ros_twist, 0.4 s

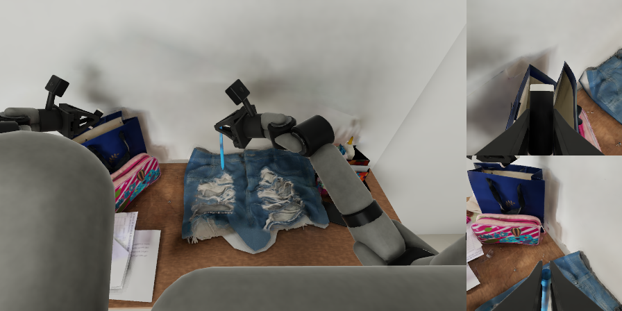R 537 95 314, 44 82 -36, 88 -47 -1, 6. L 614 467 289, 73 -50 -46, -57 -82 -1, 20. Base. Camera 62 60 687, 70 0 -71, 0 -100 0

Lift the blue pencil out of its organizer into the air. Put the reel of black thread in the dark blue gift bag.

right_twist: {linear: {x: 0.003, y: 0.004, z: 0.006}, angular: {x: 0.00, y: -0.02, z: 0.01}}
right_gripper: {position: 0.000}
left_twist: {linear: {x: 0.000, y: -0.002, z: -0.003}, angular: {x: 0.00, y: 0.00, z: 0.00}}
left_gripper: {position: 0.000}
cmd_vel: {linear: {x: 0.000, y: 0.000}, angular: {z: 0.000}}
